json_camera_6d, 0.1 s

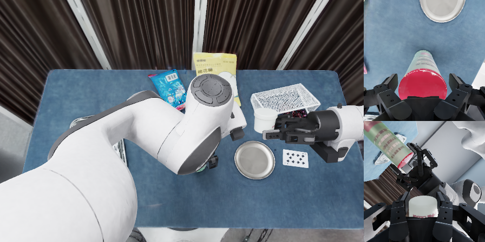R 208 23 611, -100 8 4, -1 38 -93, 43. L 58 74 710, 3 39 92, 32 87 -37, 84. Camera 863, -2 -39 -92
{"right": {"position": [0.208, 0.023, 0.611], "rotation": [0.092, 0.923, 0.373, -0.011, 0.375, -0.927], "gripper": 0.043}, "left": {"position": [0.058, 0.074, 0.710], "rotation": [0.949, -0.301, 0.098, 0.315, 0.872, -0.375], "gripper": 0.084}}

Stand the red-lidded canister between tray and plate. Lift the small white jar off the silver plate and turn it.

{"right": {"position": [0.208, 0.023, 0.611], "rotation": [0.092, 0.923, 0.373, -0.011, 0.375, -0.927], "gripper": 0.003}, "left": {"position": [0.055, 0.076, 0.708], "rotation": [0.949, -0.296, 0.105, 0.313, 0.871, -0.377], "gripper": 0.085}}
